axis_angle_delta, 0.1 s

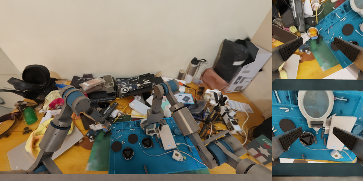R 443 -99 56, 0 -1 -100, 19 -98 1, 93. L 454 209 120, 22 -14 -97, -50 -87 1, 93. Base. Camera 50 2 766, 74 1 -67, 0 -100 -1

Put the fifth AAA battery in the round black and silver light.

right position: 0.1 0.0 -0.1; rotation: -0.90 0.24 -0.37 0.1; gripper: 5.4
left position: 0.0 0.0 0.0; rotation: 0.26 0.15 0.96 0.1
base: 0.0 0.0 0.0
